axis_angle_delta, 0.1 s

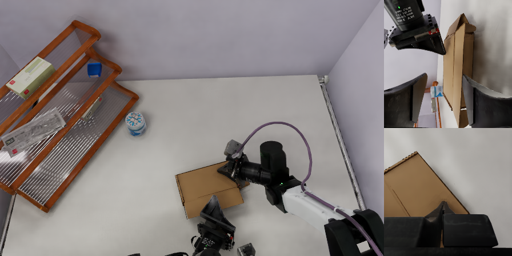R 348 -99 69, 39 82 -42, 90 -43 0, 0. L 234 -73 83, 82 -53 -20, -28 -8 -96, 65. Camera 58 13 918, 46 -3 -89, -4 -100 1

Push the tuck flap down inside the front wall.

right position: 0.0 0.0 0.0; rotation: 0.30 -0.95 0.03 0.1
left position: 0.2 0.2 -2.0; rotation: 0.97 0.24 0.08 2.1; gripper: 5.8
